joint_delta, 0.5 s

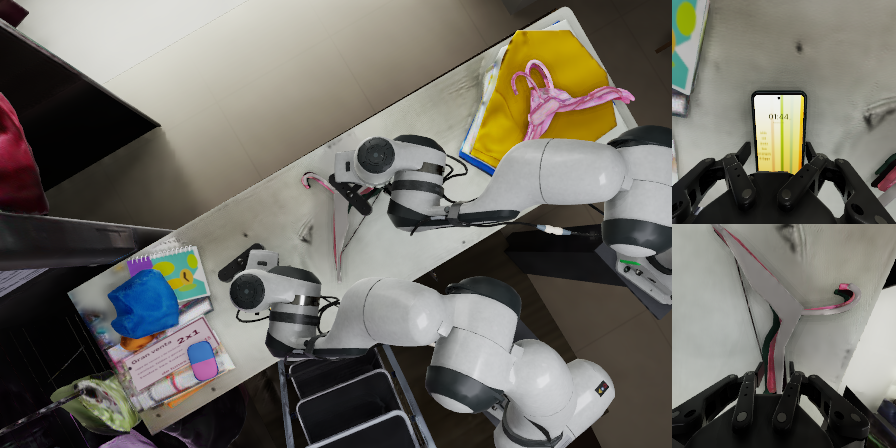R joints 26 43 10 -87 -10 126 -54, 582 147 46, -3 -3 -100, 100 5 -3, 45. L joints -2 39 29 -109 -24 139 45, 552 519 8, -4 2 -100, -7 -100 -2, 89. Camera 514 331 1472, 3 -3 -100, -68 -74 0

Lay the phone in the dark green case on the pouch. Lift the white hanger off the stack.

R503512497510495504505499 L514494484488474523523499
